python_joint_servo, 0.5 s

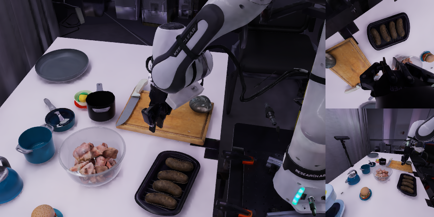R joints -16 2 3 -150 21 156 -2, 445 -89 173, 11 13 -99, 50 85 16, 32. Camera 260 712 970, 15 -74 -66, -98 -20 0
arm.servo_j([-0.273, 0.042, 0.051, -2.611, 0.373, 2.721, -0.027])
arm.gripper.move(0.032)

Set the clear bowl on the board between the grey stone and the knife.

arm.servo_j([-0.322, 0.199, 0.076, -2.407, 0.608, 2.691, -0.090])
